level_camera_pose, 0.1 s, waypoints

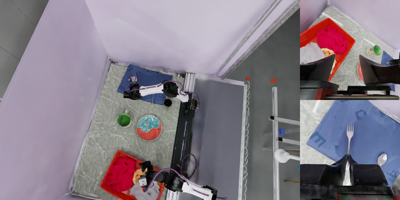R -123 1389 500, -13 68 72, 97 -7 23, 9. L -61 1184 -130, -91 41 4, -12 -38 92, 82. Camera 1460, 0 96 28, 100 0 0
R469847375487568572597493523009 L485796218409541504488462592082

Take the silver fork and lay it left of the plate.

R475841364472563572590492542000 L485798226417554513489461592081
